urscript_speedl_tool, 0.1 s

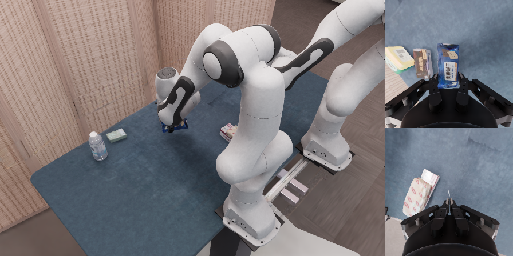R 273 943 1016, -3 100 1, 38 0 92, 3. L -95 996 948, -3 99 15, 22 15 -96, 47. Camera 1078, 1 73 68, 100 -1 0

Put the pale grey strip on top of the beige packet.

speedl(in_tool([-0.044, -0.246, 0.008, 0.03, 0.02, 0.41]), a=5) # right
rq_move(254) # right
speedl(in_tool([0.063, 0.060, -0.006, -0.12, -0.01, 0.00]), a=5) # left
rq_move(112) # left
